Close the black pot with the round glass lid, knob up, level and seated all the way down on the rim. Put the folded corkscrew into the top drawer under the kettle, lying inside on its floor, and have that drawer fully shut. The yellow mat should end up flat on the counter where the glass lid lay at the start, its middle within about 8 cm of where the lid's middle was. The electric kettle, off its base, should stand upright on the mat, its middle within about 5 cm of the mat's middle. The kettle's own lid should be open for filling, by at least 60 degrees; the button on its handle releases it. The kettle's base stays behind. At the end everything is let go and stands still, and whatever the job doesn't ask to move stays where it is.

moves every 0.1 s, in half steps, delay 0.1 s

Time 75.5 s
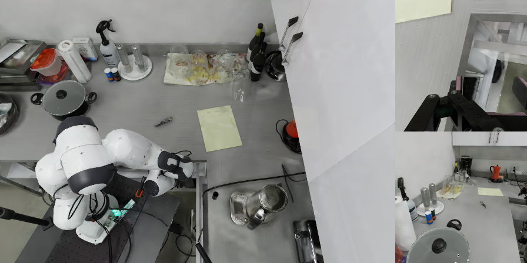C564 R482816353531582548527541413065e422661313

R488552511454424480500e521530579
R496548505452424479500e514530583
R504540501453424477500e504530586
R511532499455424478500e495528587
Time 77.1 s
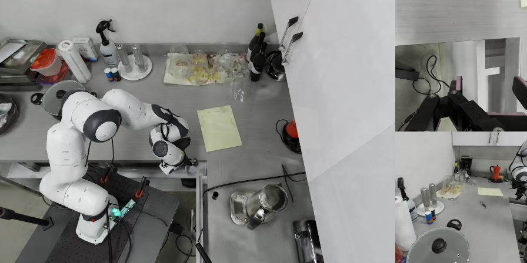C564 R490822360533594511594467496065e414673350

R508496496496494499500
R506496496
R504496495
R503496497
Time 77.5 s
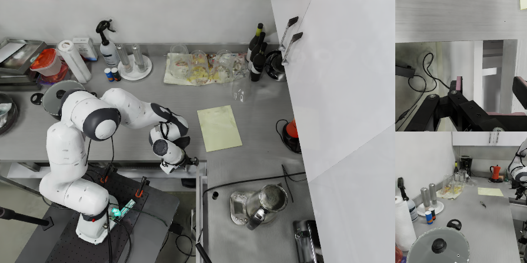C564 R491821360534594510594466499065e413673351

R503496497
R501498498
hold
hold
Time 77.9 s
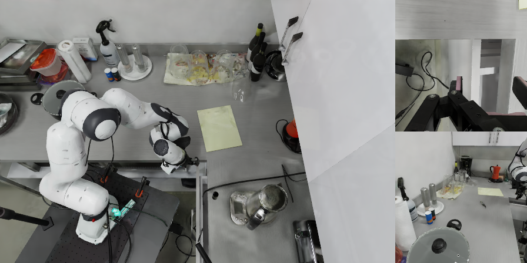C564 R492821360534593510594466501065e413673351

R496500501
R496500501
R496500501
R496500501
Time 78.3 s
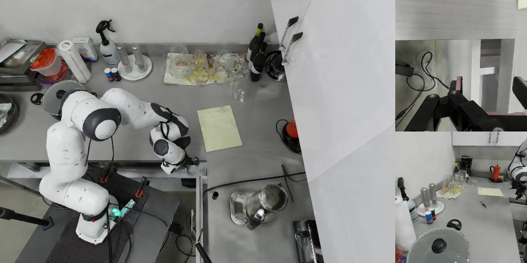C564 R492821360534593510594466500065e413673351

R496500501
R496500501
R496500501
hold
R497498503
R499498504
R499498504
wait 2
